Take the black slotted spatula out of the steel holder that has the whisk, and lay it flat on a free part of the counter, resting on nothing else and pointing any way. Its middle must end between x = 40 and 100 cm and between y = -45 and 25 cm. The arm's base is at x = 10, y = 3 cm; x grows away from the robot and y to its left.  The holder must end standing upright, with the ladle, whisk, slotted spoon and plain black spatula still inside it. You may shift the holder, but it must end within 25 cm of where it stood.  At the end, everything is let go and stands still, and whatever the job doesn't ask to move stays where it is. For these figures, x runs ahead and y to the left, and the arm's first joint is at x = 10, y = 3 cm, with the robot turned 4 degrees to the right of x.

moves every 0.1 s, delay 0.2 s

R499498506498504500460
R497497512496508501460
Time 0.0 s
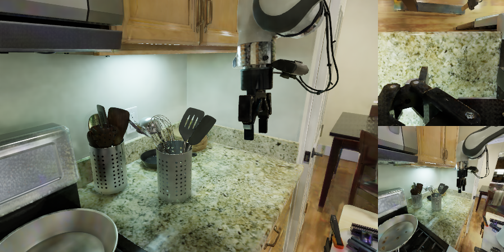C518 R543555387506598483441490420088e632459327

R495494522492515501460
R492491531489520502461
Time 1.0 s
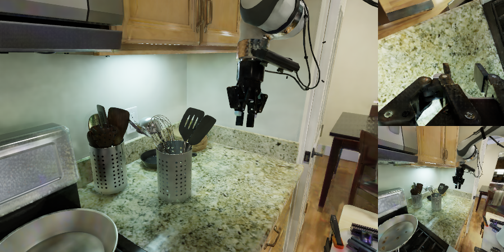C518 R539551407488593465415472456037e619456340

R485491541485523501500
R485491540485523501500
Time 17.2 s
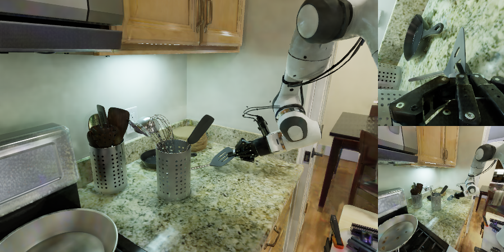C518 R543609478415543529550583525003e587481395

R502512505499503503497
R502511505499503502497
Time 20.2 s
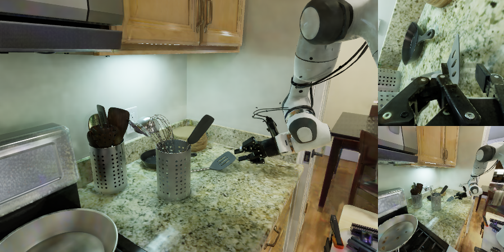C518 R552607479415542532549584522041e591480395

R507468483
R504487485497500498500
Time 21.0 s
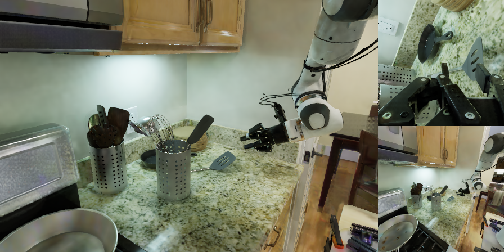C518 R556593476414541531548585521041e597471386

R499498498
hold
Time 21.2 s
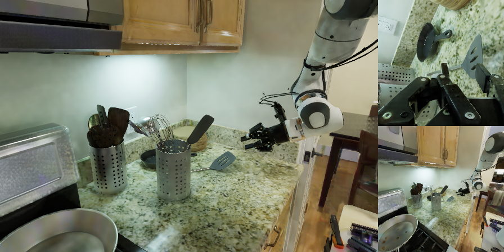C518 R556593475415542531549585520041e597470385

hold
R501502501
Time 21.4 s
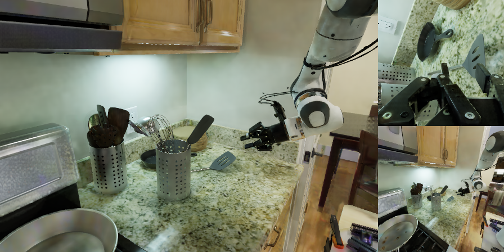C518 R555592474415542531549585520041e598470384

R501501502
R500501502
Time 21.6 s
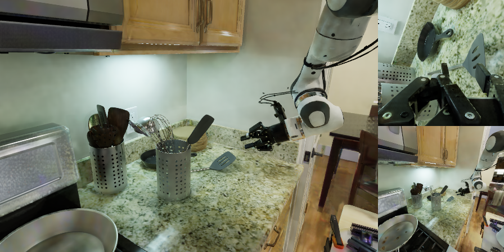C518 R556592474415542531549585520041e598469384

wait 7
R500501502
hold
hold
hold
hold
hold
hold
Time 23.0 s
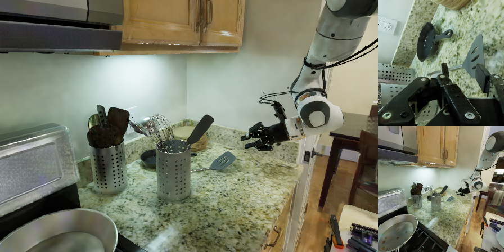C518 R556592475415543531550585520041e597470384

hold
hold
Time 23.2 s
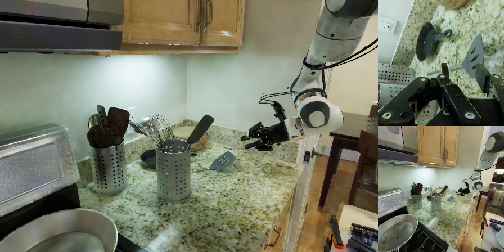C518 R556593475415543531550584520041e597470384

hold
hold
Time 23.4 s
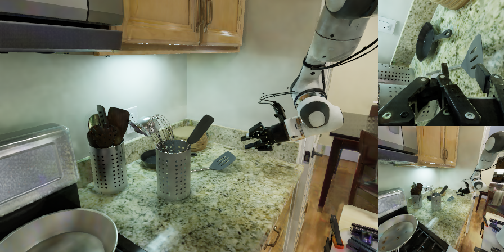C518 R556593475415543531550584520041e597470384

hold
hold
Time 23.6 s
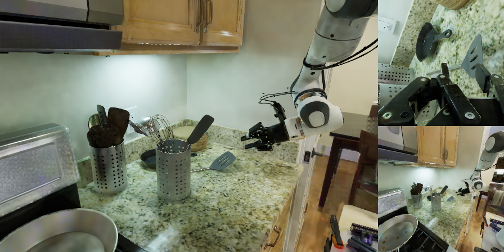C518 R556593475415543531550584520041e597470384

hold
hold
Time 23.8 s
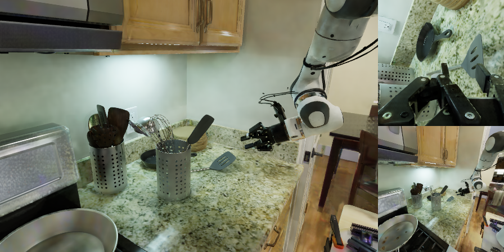C518 R556593475415543531550584520041e597470384

hold
hold
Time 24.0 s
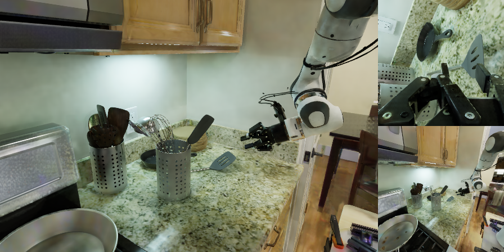C518 R556593475415543531549585520041e597470384

hold
hold
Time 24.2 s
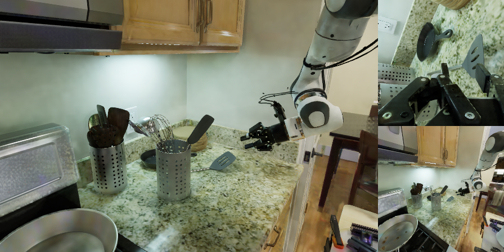C518 R556593475415542531549585520041e597470384

hold
hold
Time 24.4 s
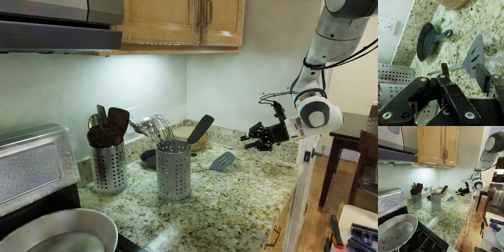C518 R556593475415542531549585520041e597470384

done
